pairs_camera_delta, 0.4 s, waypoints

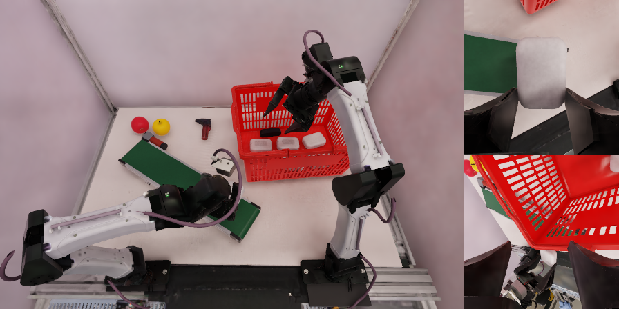R 136 -100 745, -39 21 90, 79 58 21, 78. L -15 134 738, 44 -13 89, 88 25 -40, 60. Camera 872, -2 -56 -83

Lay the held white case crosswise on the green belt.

R: position x=+40 y=-17 z=+49 rotation rx=+0.4 ry=+15.9 rz=+5.1 grip=-1 | L: position x=+8 y=+34 z=+45 rotation rx=+2.7 ry=-0.3 rz=+8.9 grip=-41
